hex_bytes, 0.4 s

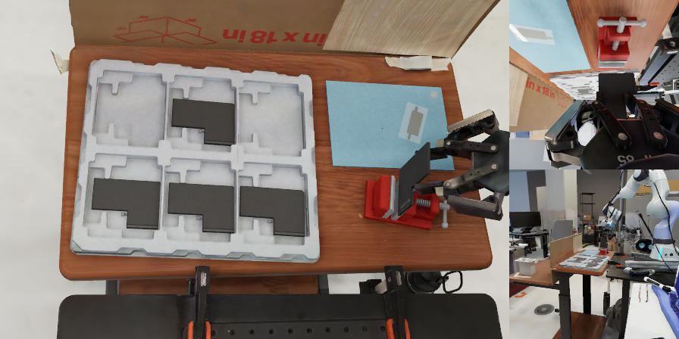R 346 738 335, -76 65 8, -12 -1 -99, 43. Camera 851, 15 91 40, 99 -16 0

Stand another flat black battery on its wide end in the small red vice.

8067FE800800800800F6B
